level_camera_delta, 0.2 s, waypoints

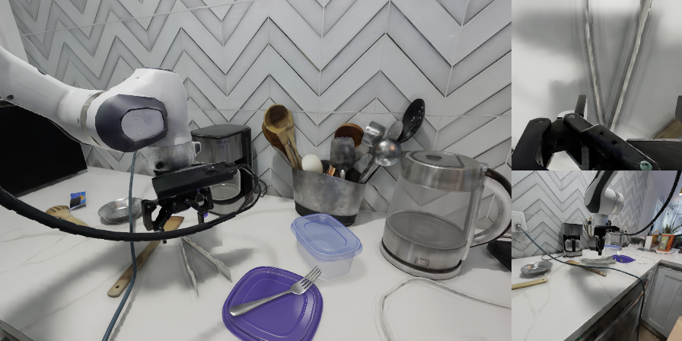R -173 332 478, 0 100 1, -82 0 -58, 84. Camera 405, -1 36 93, 100 3 0

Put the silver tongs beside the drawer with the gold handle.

R517530497500500500480
